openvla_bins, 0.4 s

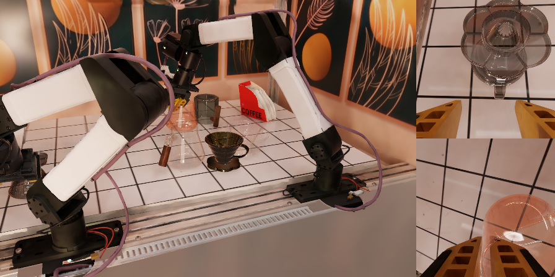R -113 -95 1110, -37 84 39, 78 6 62, 7. L -428 90 786, -28 48 83, 93 -9 36, 54. Camera 467, 1 -92 -39

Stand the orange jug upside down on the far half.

94 104 131 102 108 192 0 142 79 148 153 137 83 221
